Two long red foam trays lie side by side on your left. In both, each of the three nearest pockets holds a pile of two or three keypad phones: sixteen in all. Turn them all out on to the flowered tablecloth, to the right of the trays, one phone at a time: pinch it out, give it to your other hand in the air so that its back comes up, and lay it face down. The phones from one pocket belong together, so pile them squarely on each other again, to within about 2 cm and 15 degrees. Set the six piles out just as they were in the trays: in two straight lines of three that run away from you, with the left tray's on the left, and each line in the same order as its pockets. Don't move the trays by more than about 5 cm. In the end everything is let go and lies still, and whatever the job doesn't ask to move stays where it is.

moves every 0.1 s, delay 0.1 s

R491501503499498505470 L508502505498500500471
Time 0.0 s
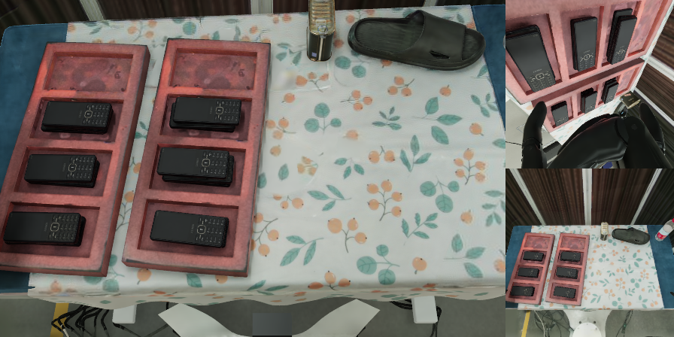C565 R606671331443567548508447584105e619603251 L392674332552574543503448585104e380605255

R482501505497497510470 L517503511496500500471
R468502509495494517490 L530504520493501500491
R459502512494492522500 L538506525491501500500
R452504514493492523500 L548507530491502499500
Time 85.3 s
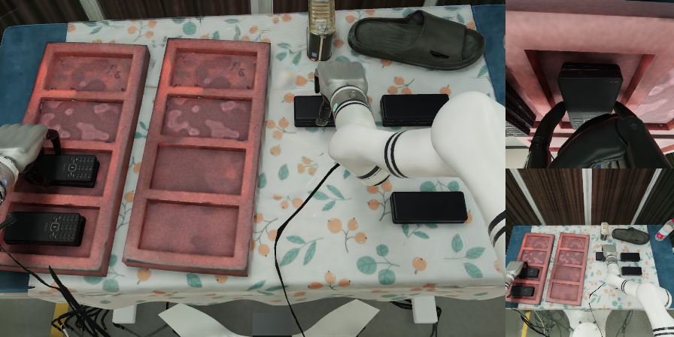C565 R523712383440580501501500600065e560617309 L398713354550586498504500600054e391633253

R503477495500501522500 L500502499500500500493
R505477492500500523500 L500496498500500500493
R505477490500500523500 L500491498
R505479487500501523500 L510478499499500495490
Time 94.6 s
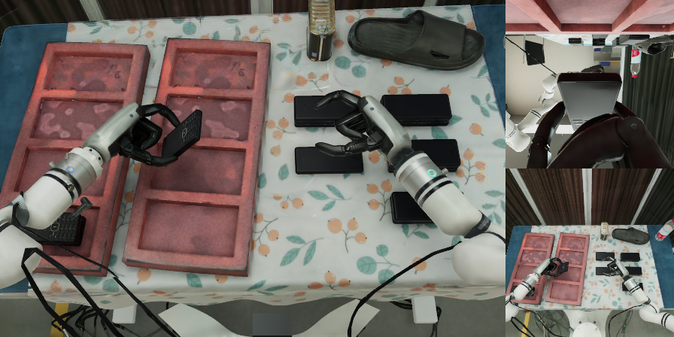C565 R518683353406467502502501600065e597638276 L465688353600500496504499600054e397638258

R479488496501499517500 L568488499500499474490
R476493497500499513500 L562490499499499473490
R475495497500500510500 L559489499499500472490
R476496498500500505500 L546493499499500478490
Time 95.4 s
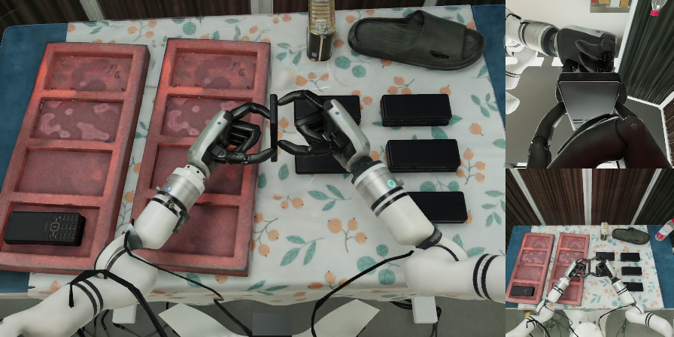C565 R503678352415448502501501600065e587646277 L499685353587450499501500600054e421655263

R496499500e497499505 L501497500
R498500500 L501498500
R498500499
hold
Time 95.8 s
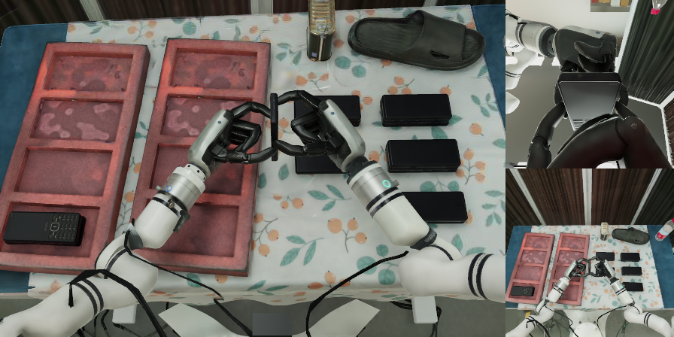C565 R502678352415447502501501600065e586646278 L499684353587450498501499600054e421655263

hold
R499500500501500500469
R498499500500500500469
R498499499500500500488 L500499500500500500504
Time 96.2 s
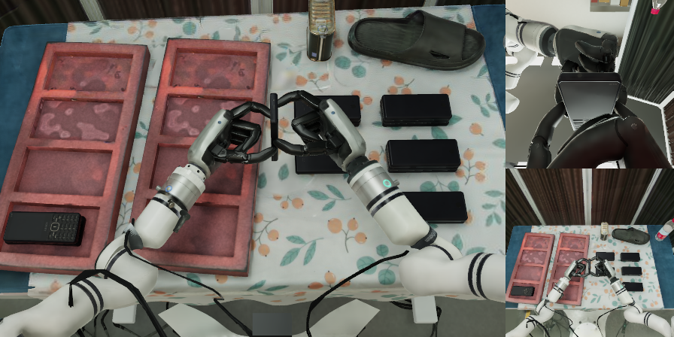C565 R502678352415448502502501600054e586646278 L499684353587450499501500600054e421655263

R498500499500499501493 L500499500501500500490
R499500499500499501493 L501500500500500500528
R499501499500500500493 L501500500500500500528
R505501499500500494490 L490501499500500505514e485494500
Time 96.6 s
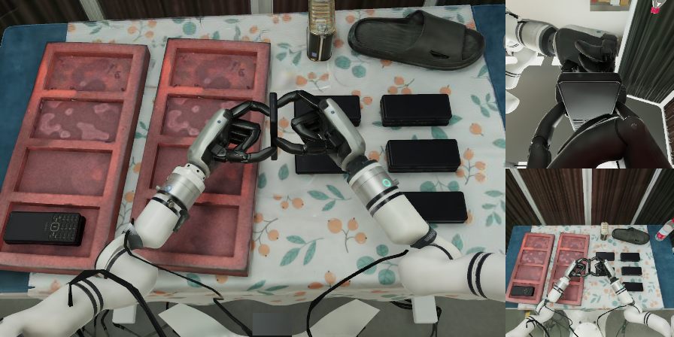C565 R502678352415448501501501600054e588645278 L499684353587450498502499600066e419654263

R512501500500500489490 L478502498500500510505e473489496
R522504504499501482490 L460504495499500516500
R527509505499501477490 L450506491500500522500
R526512506499500476490e524474502 L440507489500499524500
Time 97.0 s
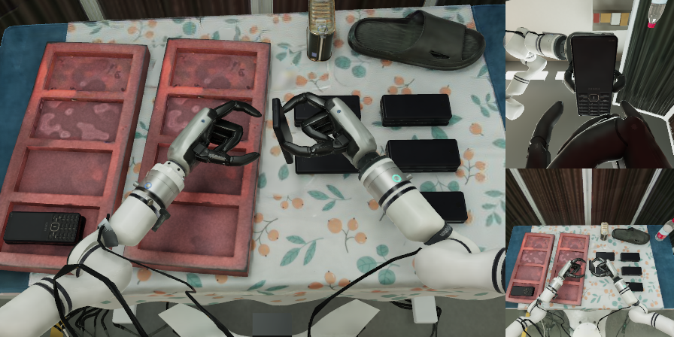C565 R508682352404472501501501600054e594639278 L486684350596471496503498600067e408648258

R523516506499500475490e516476507 L436508486500499524500
R517517506499500476490 L434510484500499524500
R514518506499500476490 L434510483500499524500
R512520507500500476490 L435510483500499524500
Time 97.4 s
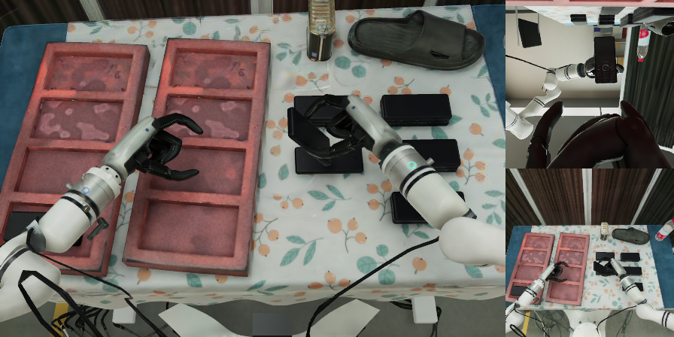C565 R517691354401511501501501600054e599630282 L461687344600504496504498600067e394636248

R511521507500500476490 L435510482500499525500
R508523507500500475490 L435512482500499525500
R506523507500500475490 L436512482500500524500
R504523506501500475490 L436513481500500524500
